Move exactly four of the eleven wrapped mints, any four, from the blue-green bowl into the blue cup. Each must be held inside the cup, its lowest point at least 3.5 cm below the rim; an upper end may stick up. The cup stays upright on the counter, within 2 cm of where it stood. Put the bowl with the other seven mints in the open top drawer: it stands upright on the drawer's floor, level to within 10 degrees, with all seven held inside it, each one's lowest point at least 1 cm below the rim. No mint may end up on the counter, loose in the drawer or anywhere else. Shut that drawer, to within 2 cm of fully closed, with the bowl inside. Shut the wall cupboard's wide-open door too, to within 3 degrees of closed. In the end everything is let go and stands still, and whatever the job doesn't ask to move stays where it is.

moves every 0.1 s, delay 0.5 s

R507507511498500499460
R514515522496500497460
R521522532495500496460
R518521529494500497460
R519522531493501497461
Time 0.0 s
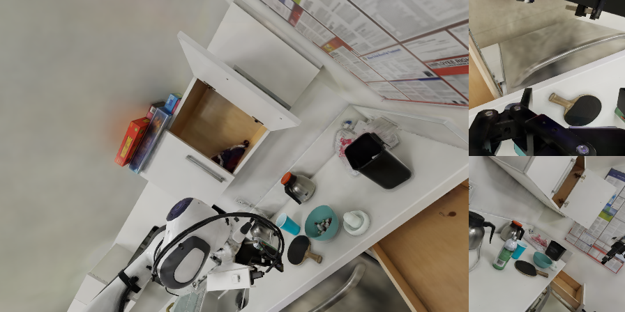C506 R424586372481594527415470544088e332509297

R522522532494501497471
R526521536494502496481
R522516530495502497491
R523517531494502497500
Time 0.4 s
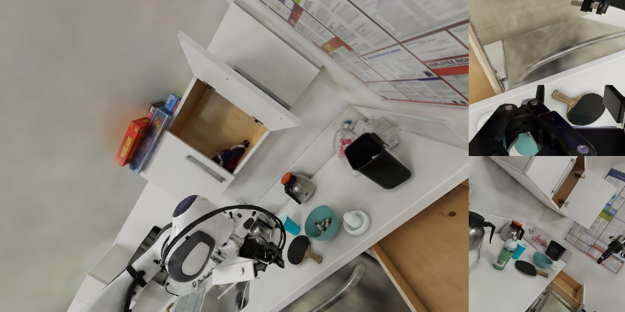C506 R427589377483595525414473544059e336507299

R525518533494502496500
R527520537494502496500
R522517532495502497500
R523519533495501497500
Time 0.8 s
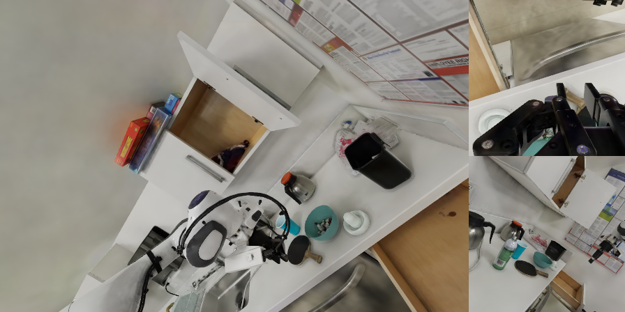C506 R432596386487597519413479544025e345502307

R525520535495502497500
R527521538494502496500
R522518532495502497500
R523519534495502497500
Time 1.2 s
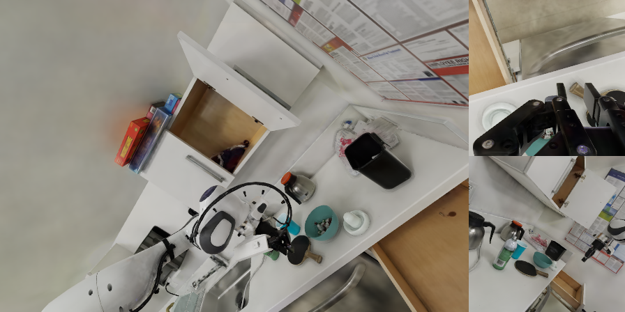C506 R437602394491599514412485545025e352498317

R525520535495502496500
R527522539495502495500
R522519533496501496500
R523520534495501496500
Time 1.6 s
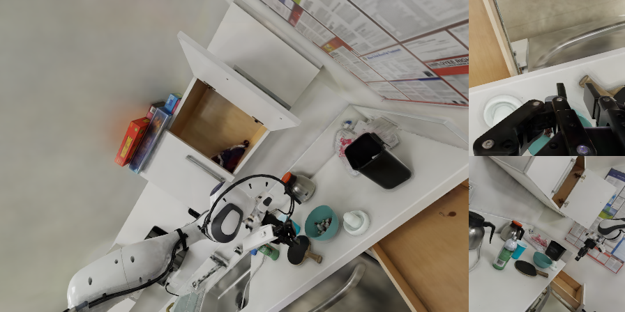C506 R443608403494599509411491545025e360497328

R525521534494501496500
R528522538494502495500
R524519532495502496500
R525521532494501495500
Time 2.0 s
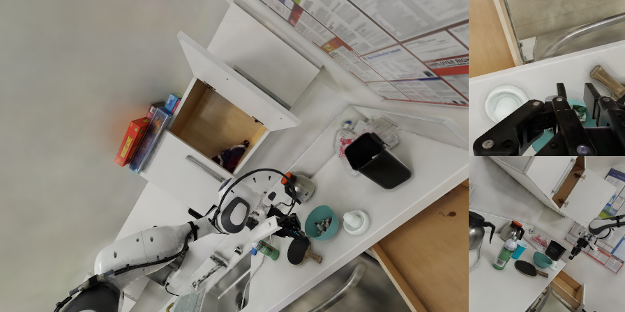C506 R448613412498600504411496545025e366497340

R527521533494501495500
R528522535494501494500
R525519531495501495500
R523518529495501495500
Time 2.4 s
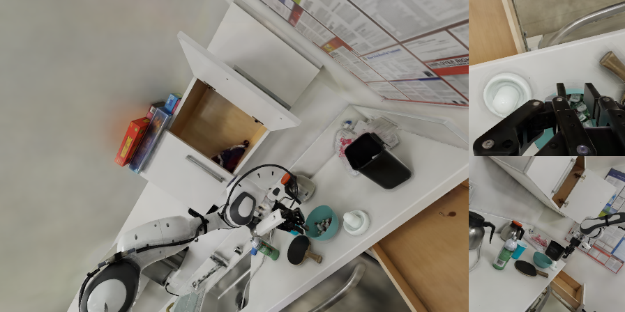C506 R453619421501600499411501545025e372500351

R522515525495501495500
R520512522495501496500
R517510519496501496500
R514508515496501497500
